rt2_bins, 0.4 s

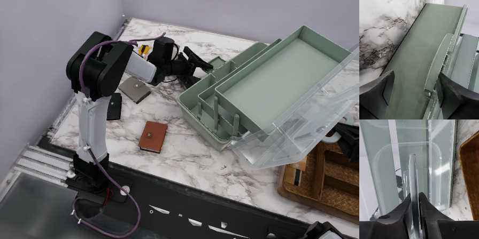R 280 -292 197, 85 44 -28, -19 -24 -95, 8. L 470 97 72, 63 -67 -39, 34 -22 91, 60. Camera -119 0 714, 49 16 -85, 30 -95 -1

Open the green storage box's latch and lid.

0 122 118 108 133 124 128 255 128 128 128 127 129 128 69
